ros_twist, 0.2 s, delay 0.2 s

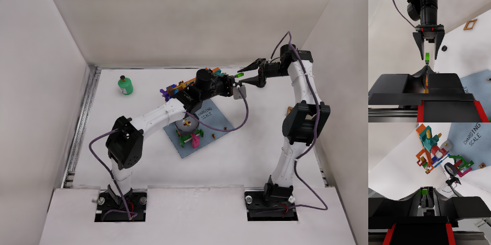R 432 -189 285, 23 89 -40, -59 -20 -79, 35. L 408 -146 297, 49 -86 -14, -58 -21 -79, 4. Camera -169 41 950, 50 1 -87, -1 -100 -1

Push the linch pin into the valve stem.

right_twist: {linear: {x: 0.000, y: 0.000, z: 0.000}, angular: {x: 0.00, y: 0.00, z: 0.00}}
right_gripper: {position: 0.035}
left_twist: {linear: {x: 0.002, y: -0.002, z: 0.000}, angular: {x: 0.00, y: 0.00, z: 0.00}}
left_gripper: {position: 0.000}
